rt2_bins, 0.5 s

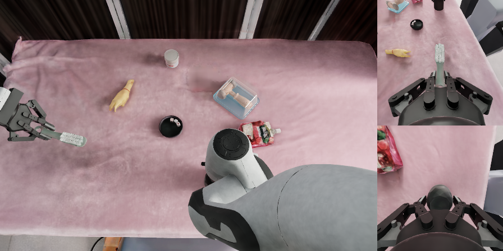R 390 -114 44, 0 0 -100, -100 8 0, 75. L 530 394 125, -14 -49 -86, -96 27 1, 22. Camera 224 -40 862, 39 1 -92, -3 -100 -2

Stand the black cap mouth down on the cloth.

0 130 132 160 124 129 127 0 128 128 128 128 128 128 255
